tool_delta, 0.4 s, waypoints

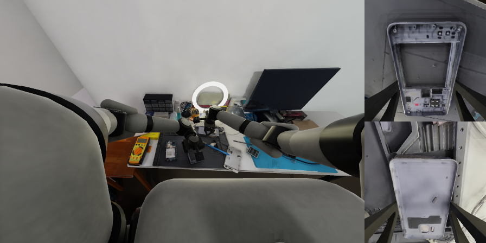R 177 593 497, 0 100 -1, 16 1 99, 70. L 59 601 344, 0 100 0, -97 0 -26, 72. Base. Camera 617, 0 71 70, 100 1 0

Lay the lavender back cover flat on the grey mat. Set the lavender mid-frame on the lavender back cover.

R501495479500500500490 L506509452500500498490 B500500500
